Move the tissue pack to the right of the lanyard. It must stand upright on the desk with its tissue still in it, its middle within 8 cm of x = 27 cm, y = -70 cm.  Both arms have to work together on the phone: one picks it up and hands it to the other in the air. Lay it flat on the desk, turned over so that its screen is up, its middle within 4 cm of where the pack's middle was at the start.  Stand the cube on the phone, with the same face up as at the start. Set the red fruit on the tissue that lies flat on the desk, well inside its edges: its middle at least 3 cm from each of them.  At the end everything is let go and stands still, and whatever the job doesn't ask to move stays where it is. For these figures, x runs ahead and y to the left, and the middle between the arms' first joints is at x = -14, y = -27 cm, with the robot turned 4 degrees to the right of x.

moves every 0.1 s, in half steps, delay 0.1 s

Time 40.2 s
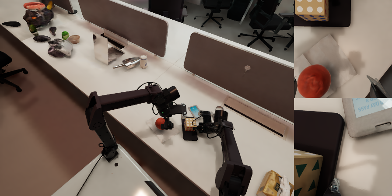C551 R574710367461581544592534519000 L528674354538592493493495400082

R499488501
R513468493
R523446486
R527430479
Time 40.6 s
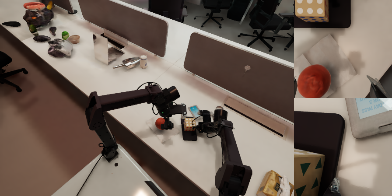C551 R573708367461581543592534518000 L528674354538592493493495400082

R532416478
R527426479
R519438479
R510464485
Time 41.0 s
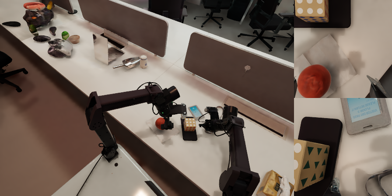C551 R579695364461581544592534518000 L528674354538592493493495400082

R503482492
R500490497
R500490500
R500490500
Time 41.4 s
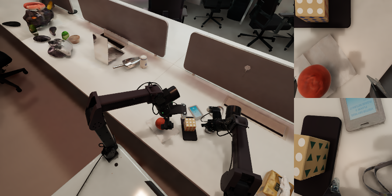C551 R580693362461581544592534518000 L528674354538592493493495400082

R501490499
R500490500
R500494500
hold
hold
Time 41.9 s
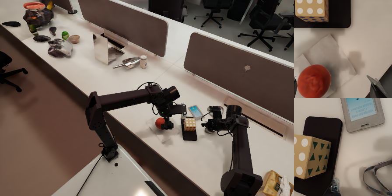C551 R580692362462581544592534518000 L528674354538592493493495400082

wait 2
R506494494500500500515
R510488488500500500515
R513480476500500500539
R519478471500500500531
